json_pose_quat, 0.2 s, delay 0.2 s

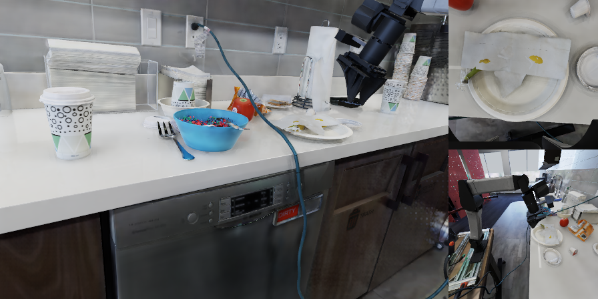R 400 -14 121, 41 3 -91, -21 -97 -12, 55. Camera 133 801 234, 63 -70 -35, -72 -69 8
{"arm": {"position": [0.400, -0.014, 0.121], "rotation": [0.038, -0.971, 0.118, -0.205], "gripper": 0.055}}

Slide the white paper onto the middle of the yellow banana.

{"arm": {"position": [0.393, -0.016, 0.119], "rotation": [0.026, -0.972, 0.118, -0.203], "gripper": 0.056}}
